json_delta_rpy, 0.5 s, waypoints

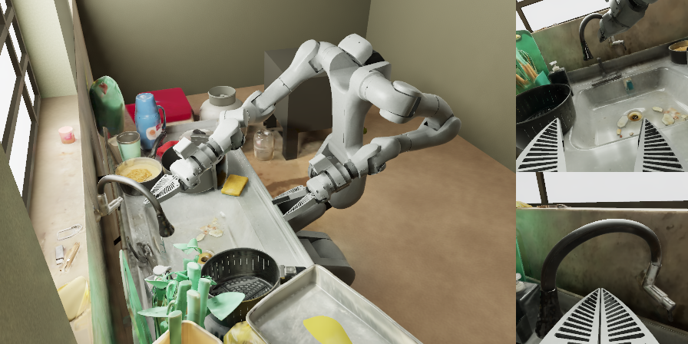R 752 199 312, 87 36 -33, 38 -92 0, 0. L 363 260 227, 93 1 -36, -10 -96 -27, 119. Camera 796 1252 1107, -28 -78 -56, -94 34 0

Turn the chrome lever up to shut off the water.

{"right": {"position": {"x": 39.4, "y": -118.9, "z": -71.9}, "rotation": {"roll": -0.5, "pitch": 1.9, "yaw": 5.3}}}
